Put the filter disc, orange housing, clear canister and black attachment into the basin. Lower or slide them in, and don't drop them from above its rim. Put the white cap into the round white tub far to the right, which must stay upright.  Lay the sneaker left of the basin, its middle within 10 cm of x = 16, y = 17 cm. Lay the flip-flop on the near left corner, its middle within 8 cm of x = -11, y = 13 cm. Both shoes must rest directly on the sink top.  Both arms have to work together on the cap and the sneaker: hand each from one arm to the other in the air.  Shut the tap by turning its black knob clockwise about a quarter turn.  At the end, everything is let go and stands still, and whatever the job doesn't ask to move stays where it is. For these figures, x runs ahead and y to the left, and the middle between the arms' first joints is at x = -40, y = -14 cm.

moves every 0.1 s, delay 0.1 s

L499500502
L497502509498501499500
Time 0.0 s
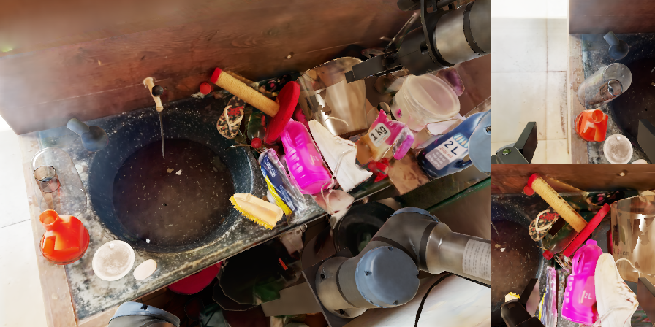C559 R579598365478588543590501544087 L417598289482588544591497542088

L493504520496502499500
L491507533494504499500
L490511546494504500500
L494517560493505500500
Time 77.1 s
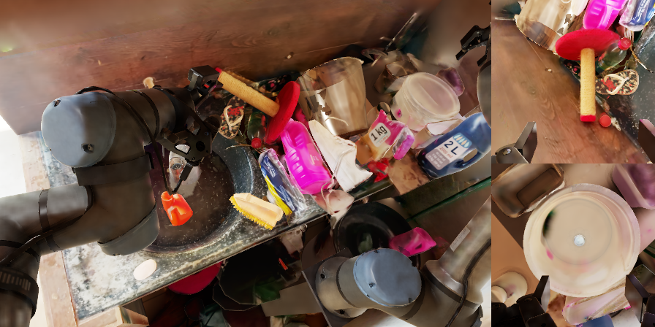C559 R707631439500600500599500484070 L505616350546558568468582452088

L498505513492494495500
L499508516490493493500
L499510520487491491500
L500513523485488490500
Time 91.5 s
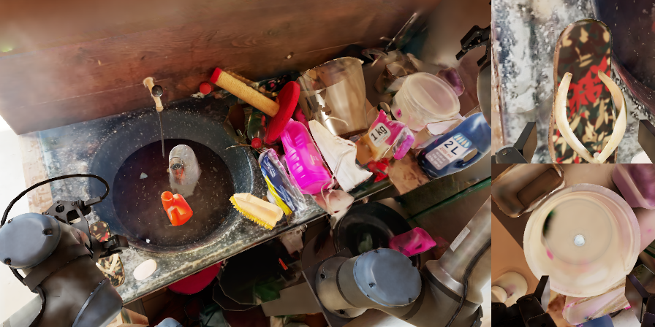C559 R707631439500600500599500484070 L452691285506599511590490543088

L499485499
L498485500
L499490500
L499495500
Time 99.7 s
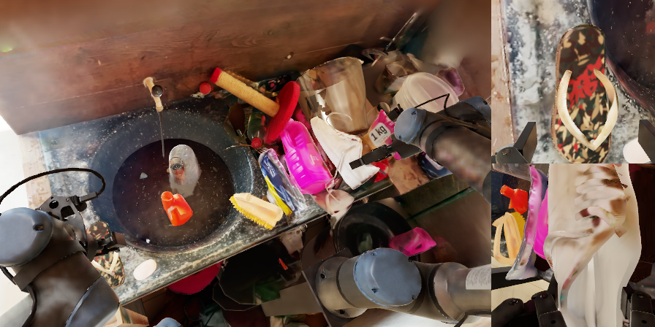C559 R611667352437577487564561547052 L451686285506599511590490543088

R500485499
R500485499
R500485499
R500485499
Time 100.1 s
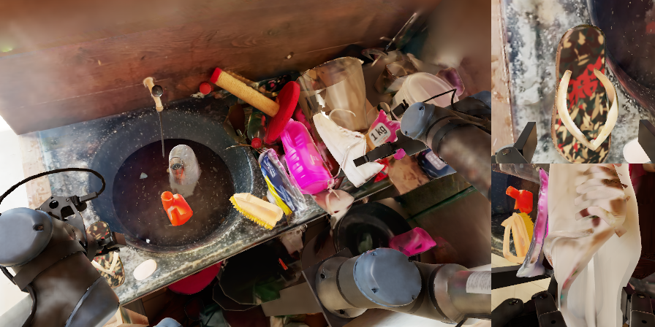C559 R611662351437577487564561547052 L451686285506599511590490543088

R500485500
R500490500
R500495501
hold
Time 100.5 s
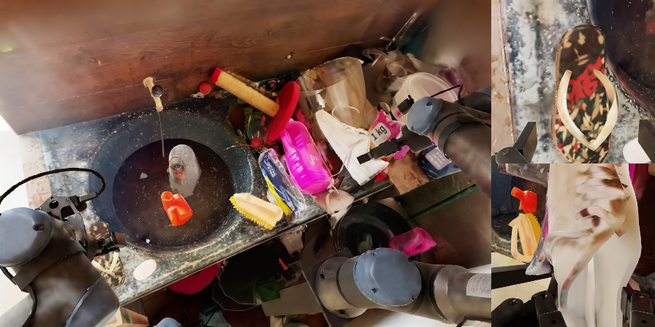C559 R611658351437577487564561547052 L451686285506599511590490543088

hold
R495498504503494498490
R481496513509479495490
R462491522517462493490
R447488528522451492490
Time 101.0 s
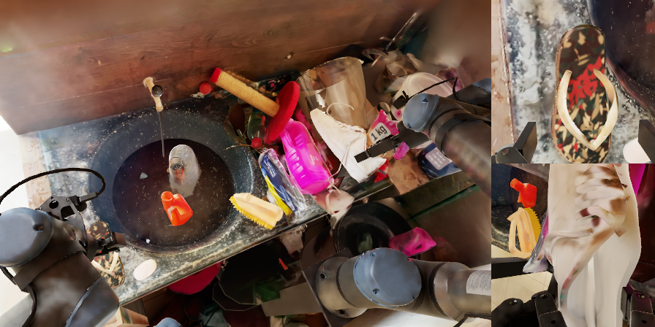C559 R605656355444581481554553565052 L451686285506599511590490543088

R444487525521452494490
R457490517515465496490
R479494508507483498490
R495498502502496499490
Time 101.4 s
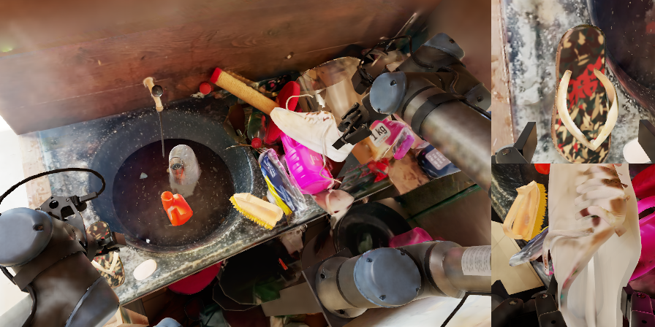C559 R590653361459588476519534592052 L451686285506599511590490543088

hold
hold
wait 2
R496499502502497500490
R485496505505489499490
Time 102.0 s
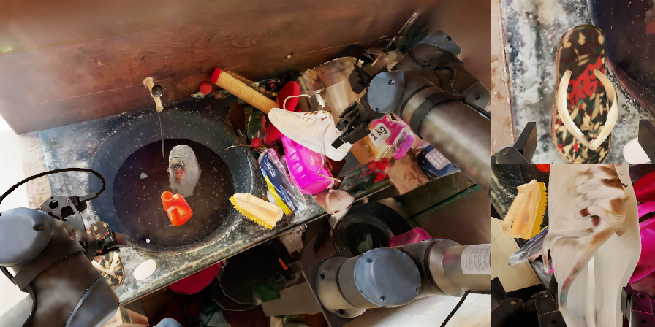C559 R590653361460588476519534592052 L451686285506599511590490543088

R469492509510477498490
R452487512514466497490
R438484512518458497490
R427479509520453498490
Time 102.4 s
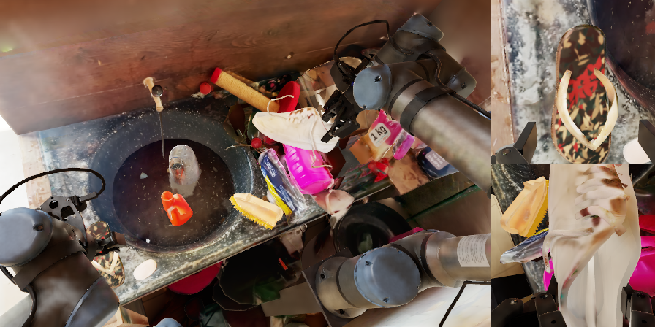C559 R575649365471593477485519597052 L451686285506599511590490543088

R420476503521450499490
R417474496520450499490
R419474490519454499490
R428476487516460500490
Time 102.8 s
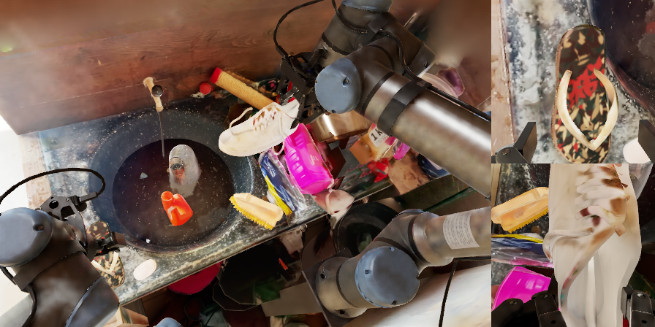C559 R546640364483598488431497572052 L451686285506599511590490543088

R443480487513469501490
R464487490508480501490
R483495495504491500490
R496498499
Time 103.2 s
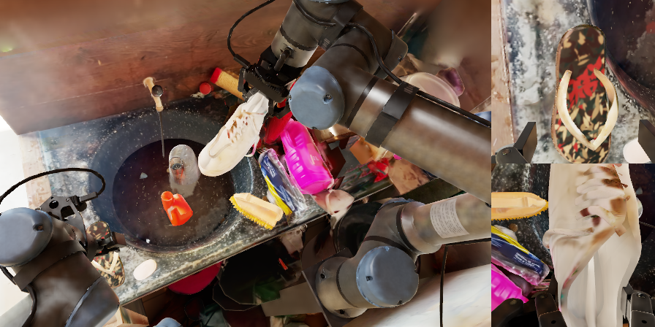C559 R530634360485599495413489548052 L451686285506599511590490543088

hold
hold
hold
hold
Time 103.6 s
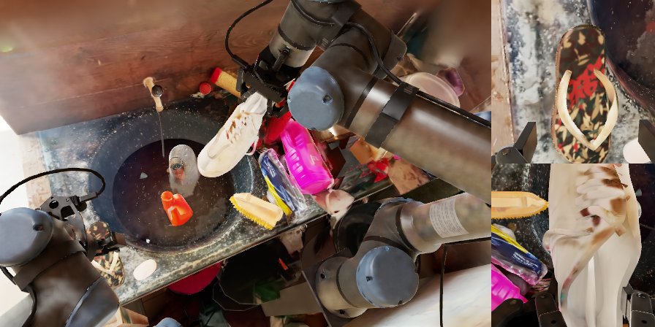C559 R530634360485599496413489548052 L451686285506599511590490543088

hold
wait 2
L505491515504504500500
L519465551514515499500
L547427594528530498500
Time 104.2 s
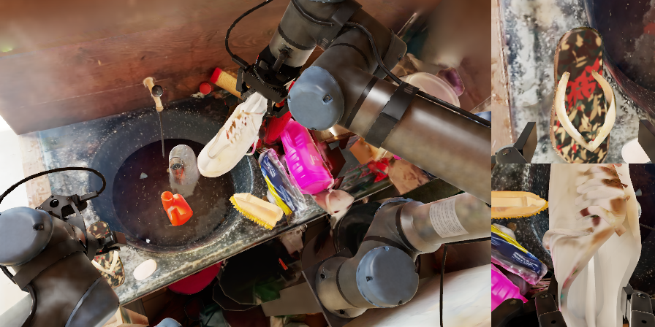C559 R530634360485599496413489548052 L452684288507599514591488540088

L540439574523524498500
L564421578528530497500
L585404573530534496500
L577413563527531497500
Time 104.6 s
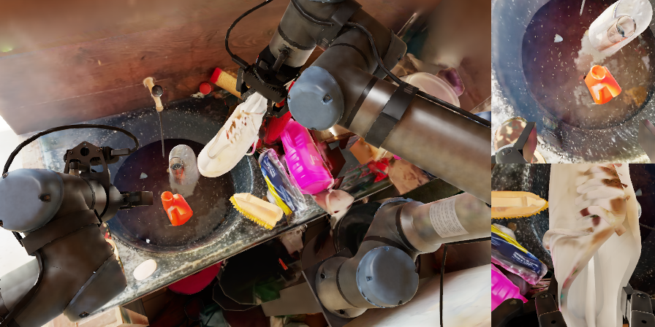C559 R530634360485599496413489548052 L475652322523586545597478492088

L571425538521525496500
L550449520515517497500
L544455517512515498500
L512489503503504499500
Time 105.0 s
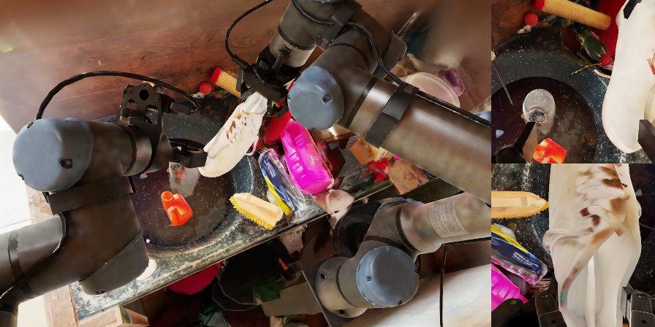C559 R530634360485599496413489548052 L497630332539574555591480463088

hold
hold
hold
hold
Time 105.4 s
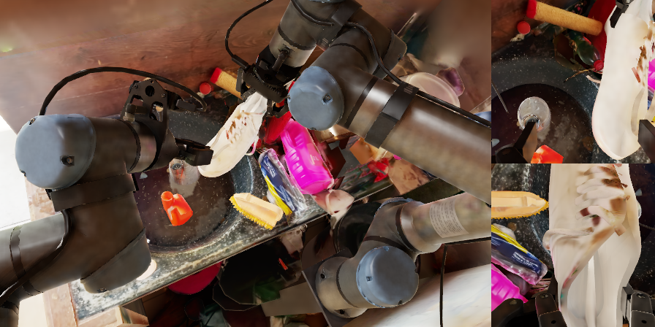C559 R530634360485599496413489548052 L497630332539574555591480463088

L511500504503504500500
L534498510509511498500
L556497513515519497500
L553497509514518497500
L530498503508510498500
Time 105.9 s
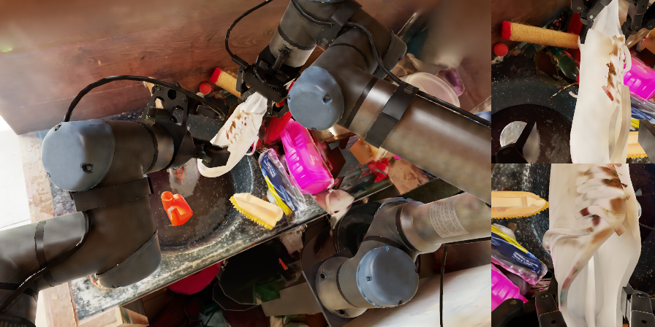C559 R530634360485599496413489548052 L511629336551565557582484445088

L509500500502503499500
hold
hold
hold
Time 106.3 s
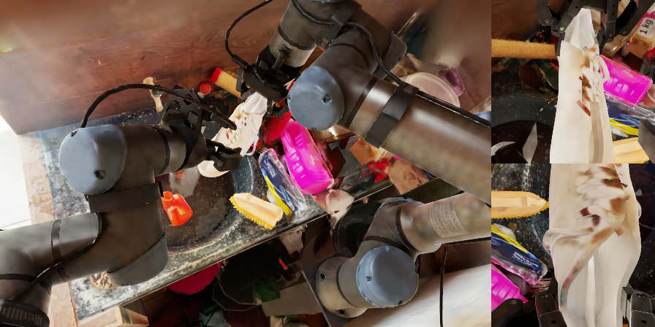C559 R530634360485599496413489548052 L514629336553563557580484442088

hold
L502503503
L505507506501499501500
L505506505
L506507505
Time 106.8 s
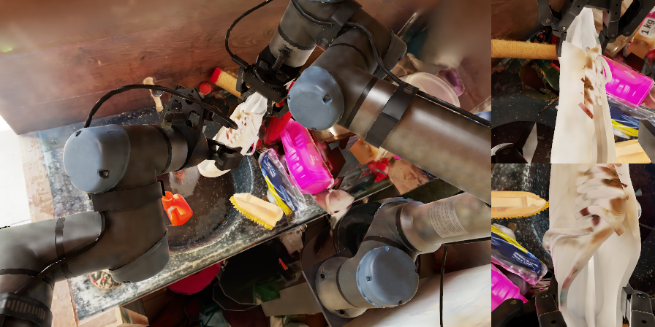C559 R530634360485599496413489548052 L515630338552563558581486443088

L505507505
L506507505
L505506504
L505505504
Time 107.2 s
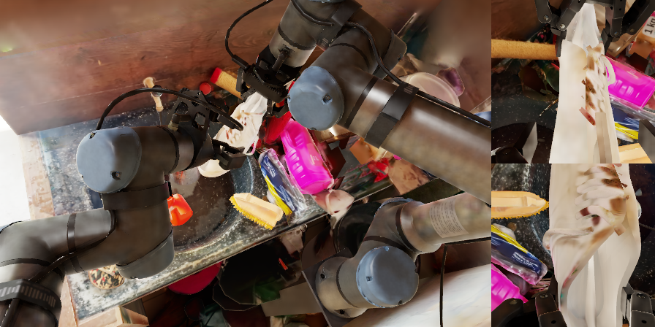C559 R530634360485599496413489548052 L516632339552563558581486443088

L505506505
L504504504
L504503504
L504503504
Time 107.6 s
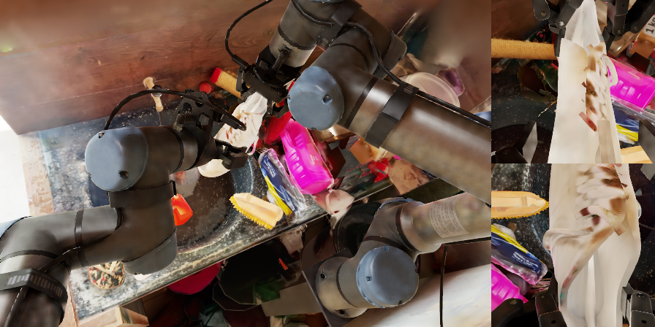C559 R530634360485599496413489548052 L518634341552563558581485443088

L504504504
L503504503
L503503503
L503501502
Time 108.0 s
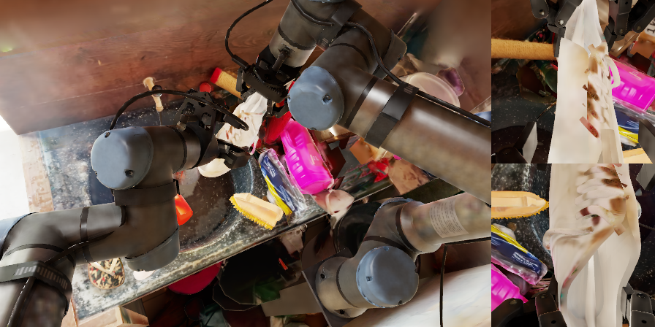C559 R530634360485599496413489548052 L519635342552563558581485443088

L503501502
L502501502
L502502503
L502502502
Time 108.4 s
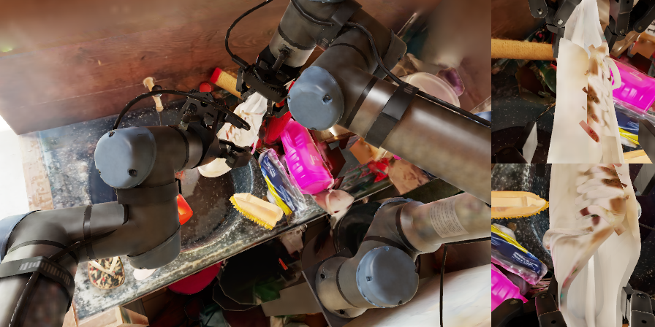C559 R530634360485599496413489548052 L519636343552563558581485443088

L502502502
L502501502
L502502502
L503501502
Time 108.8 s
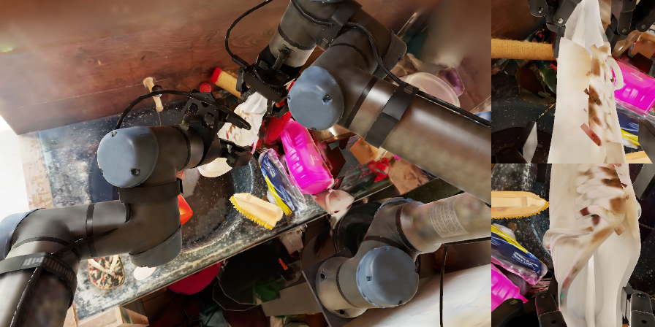C559 R530634360485599496413489548052 L520637343552563558581485443088

L502501501
L502501501
L501501501
L502502502
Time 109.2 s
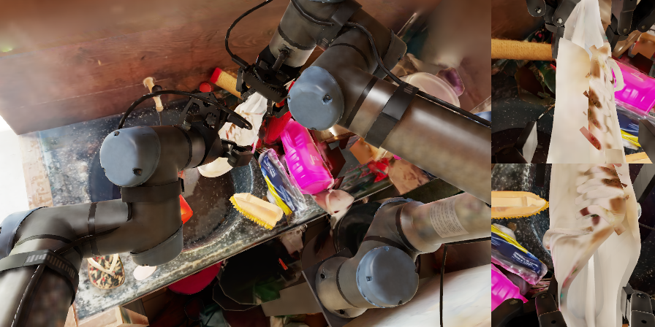C559 R530634360485599496413489548052 L520637344552563558581485443088

L502501502
L502501502
L502501501
L502501501501500500460
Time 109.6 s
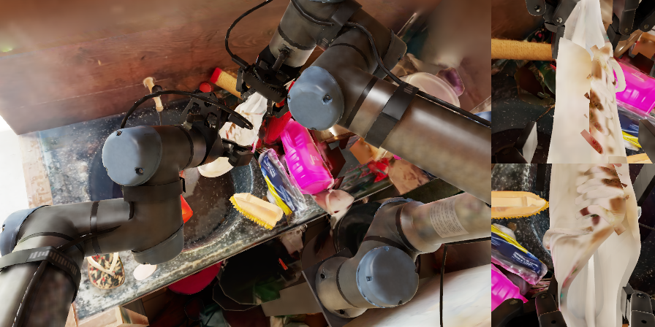C559 R530634360485599496413489548052 L521638344552563558581485443088

L501500500501500500460
L500500500500500500460
L501500499500500500460
L501500500500500500460
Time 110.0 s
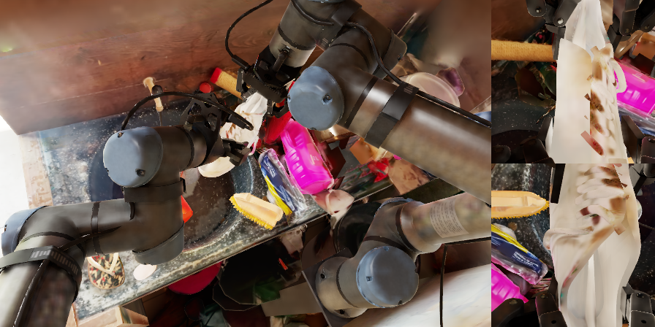C559 R530634360485599496413489548051 L521638345552563558581486443062

L501500499500500500460
L501500500500501500460
hold
hold
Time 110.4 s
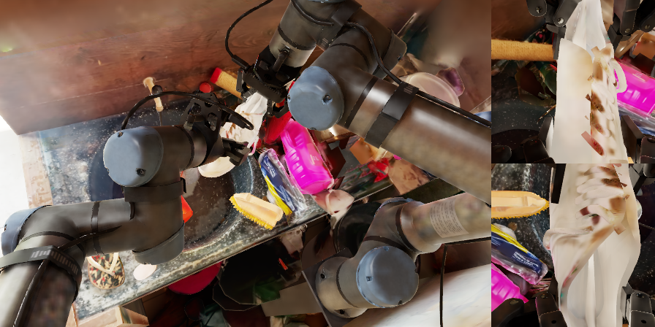C559 R530634360485599496413489548051 L521638345552563558581486443062

hold
hold
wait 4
R499500500500500500526
R499500500500500500526
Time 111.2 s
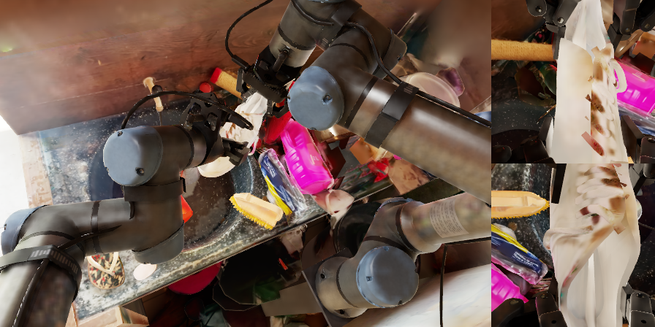C559 R530634360485599496413489548051 L521638345552563558581486443062

R499500500500500500526
R500500500500500500521
R500500500500500500508
hold
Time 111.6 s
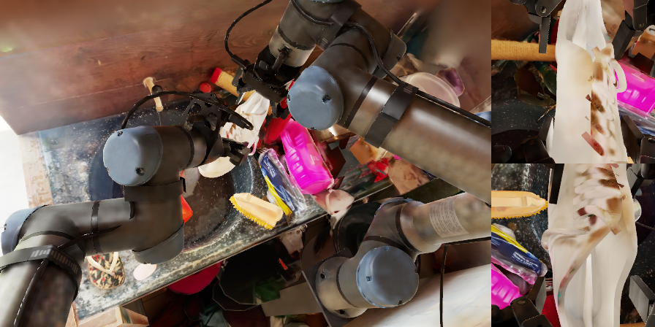C559 R530634360485599496413489548077 L521638345552563558581486443062

hold
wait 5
R501495500500500500512
R502490500500500500512
R503486500500500500511
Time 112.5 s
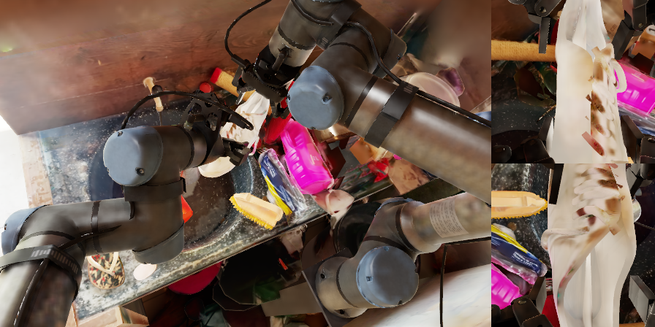C559 R530633360485599496413489548082 L521638345552563558581486443062

R503485501
R502485501
R502485501
R503486500
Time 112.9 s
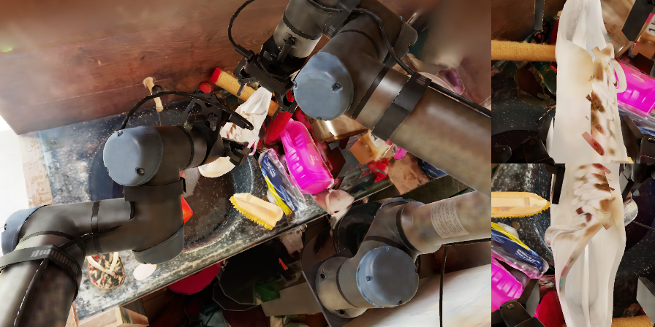C559 R531628360485599496413489548088 L521638345552563558581486443062

R503486500
R503486500
R502485501
R502485501
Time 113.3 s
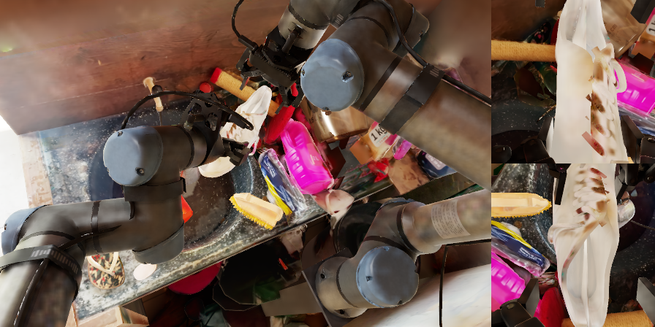C559 R532623360485599496413489548088 L521638345552563558581486443062

R501485500
R501486500
R500486500
R500491500
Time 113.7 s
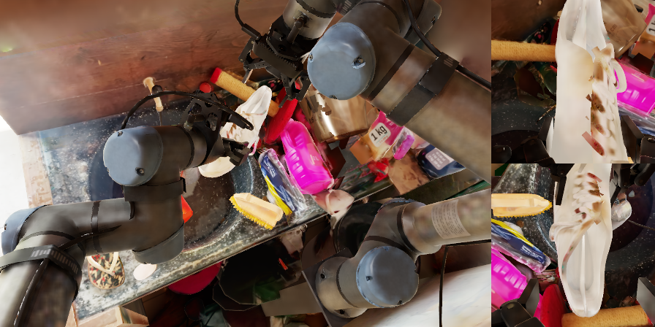C559 R532618361485599496413489548088 L521638345552563558581486443062

R500496499
hold
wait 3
L485507504500495500490
L447525511500485501490
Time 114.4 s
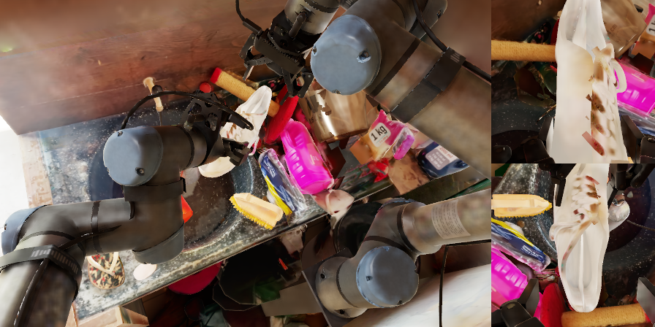C559 R532617361485599496413489548088 L521638345552563558581486443062

L400546515499472503490
L372556508498464504490
L377551497498465503490
L412535490499474501490
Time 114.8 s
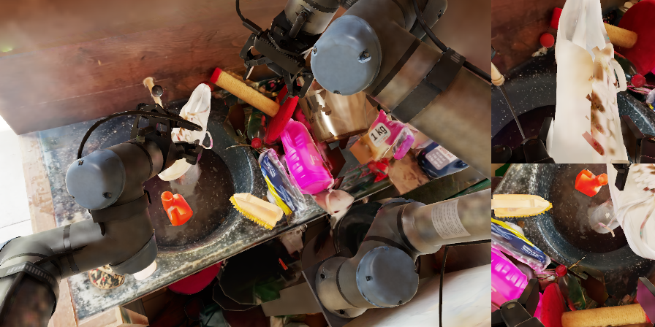C559 R532617360485599496413489548088 L482655348524565572597489478062

L458517493500487500490
L489505497500496500490
hold
hold
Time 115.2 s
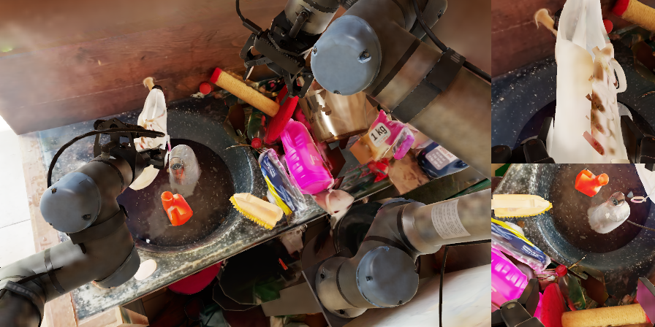C559 R532617360485599496413489548088 L471659346515565575599489489062

hold
hold
L492504501499498500490
L471514503499493501490
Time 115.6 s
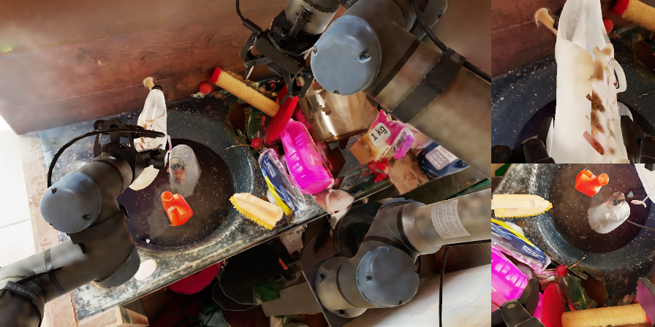C559 R532617360485599496413489548088 L471659346515565574599489489062

L443528504500485501490
L418540501500479502490
L406548493500475501490
L404549484500474501490
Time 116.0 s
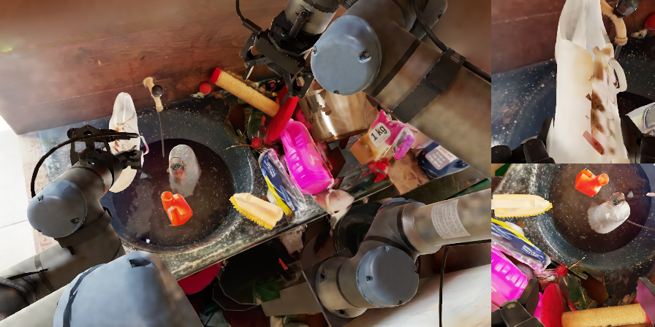C559 R532617360485599496413489548088 L450669347500565576599491508062

L413545477500475501490
L431536476500479501490
L456523482500486501490
L480511491501493500490
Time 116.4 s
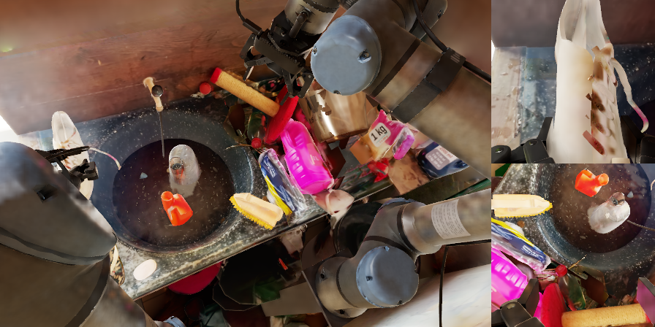C559 R532617360485599496413489548088 L421684339478565572593492536062

L495503497
hold
hold
hold
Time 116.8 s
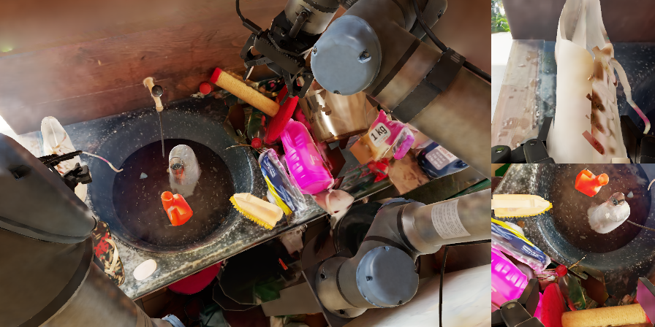C559 R532617360485599496413489548088 L418686338475565572592492539062

hold
L499502500
L499505500
L500507500
L500507501
L500504501500500500519
L500501501500501500519
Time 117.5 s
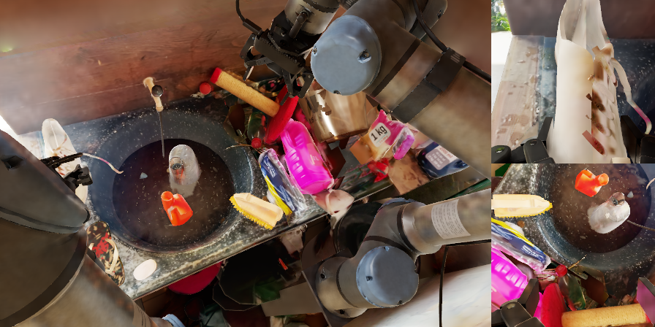C559 R532617360485599496413489548088 L418689338475565572592492539062

L500499500500501500519
L500499500500500500513
hold
hold
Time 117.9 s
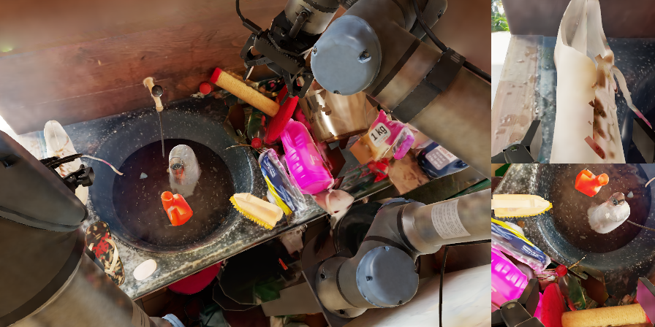C559 R532617360485599496413489548088 L418689338475565572592492539081

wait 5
L501497497
L502494493
L503491490
L503491490
